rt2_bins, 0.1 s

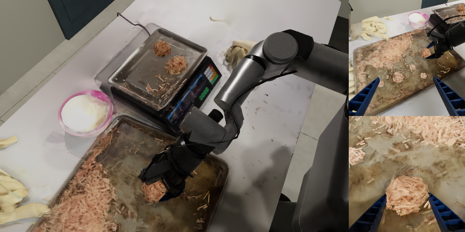R 420 191 14, 28 49 -82, 87 -49 0, 73. L 243 414 269, 75 -31 -58, -37 -93 1, 101. Camera 288 341 770, 24 -46 -86, -87 -48 2

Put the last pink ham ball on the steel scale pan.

0 128 128 128 128 128 128 77 128 128 128 128 128 128 0
